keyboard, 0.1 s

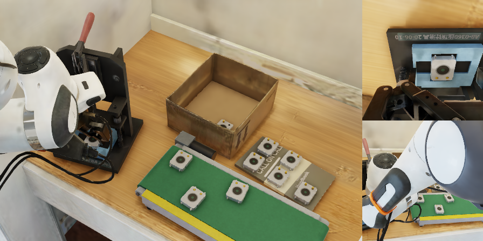R -224 825 695, 10 95 28, -95 1 30, 81. Camera 899, 0 74 67, 100 0 0

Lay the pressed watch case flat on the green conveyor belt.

> f3
